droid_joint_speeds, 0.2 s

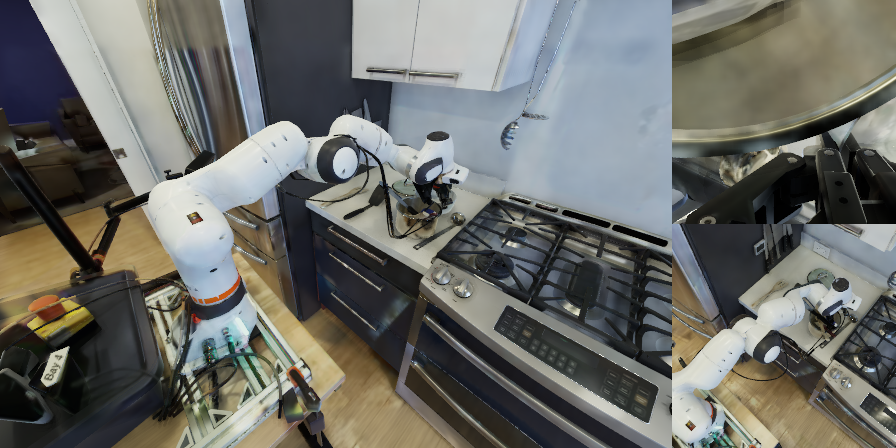R joints 1 69 -14 -52 18 143 22, 882 -94 66, 40 -5 -91, 54 82 19, 7. Camera -38 -511 634, 51 63 -58, 77 -64 -2

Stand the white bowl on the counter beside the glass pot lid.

[-0.01, 0.08, 0.01, 0.05, 0.00, 0.03, 0.00, 1.00]
